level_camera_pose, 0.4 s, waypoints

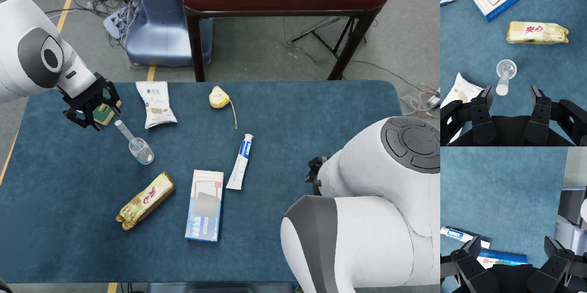R 191 578 116, -1 100 2, 5 2 -100, 85. L -315 632 350, 18 97 -16, -66 0 -75, 51. Camera 887, -2 92 39, 100 2 0
R548644279499600502505502400085 L421658338518597484434500425051

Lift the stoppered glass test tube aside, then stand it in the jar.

L422660340519597482431500428051
